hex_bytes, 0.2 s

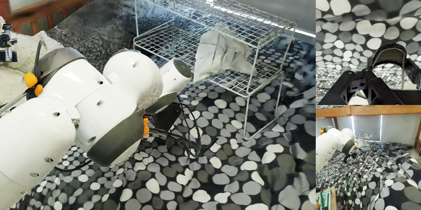R -119 807 998, -54 81 24, -41 -1 -91, 55. Camera 898, 0 58 81, 100 0 0

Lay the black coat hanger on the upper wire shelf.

7F77FD8027F37ED80BD60
